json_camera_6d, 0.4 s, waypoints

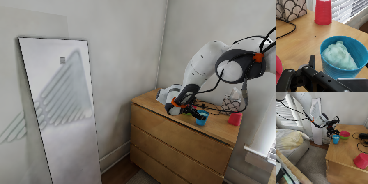R 429 158 930, 89 42 19, 4 34 -94, 89. Camera 516, 7 -93 -36
{"arm": {"position": [0.429, 0.158, 0.930], "rotation": [0.461, -0.842, -0.279, 0.044, 0.336, -0.941], "gripper": 0.089}}

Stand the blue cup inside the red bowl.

{"arm": {"position": [0.431, 0.165, 0.929], "rotation": [0.486, -0.821, -0.299, 0.042, 0.363, -0.931], "gripper": 0.089}}
